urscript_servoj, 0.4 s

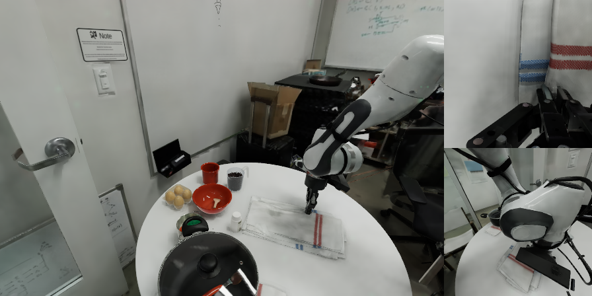R joints -19 70 -2 -90 20 155 -57, 560 -203 18, -3 14 -99, -32 94 14, 10. Camera 449 519 631, 53 -71 -46, -80 -60 1
servoj([-0.3384, 1.2219, -0.0301, -1.5752, 0.3403, 2.7019, -0.9879])
rq_move(228)

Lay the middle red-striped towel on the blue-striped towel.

servoj([-0.3419, 1.2268, -0.0409, -1.5577, 0.3131, 2.6757, -0.9878])
rq_move(255)
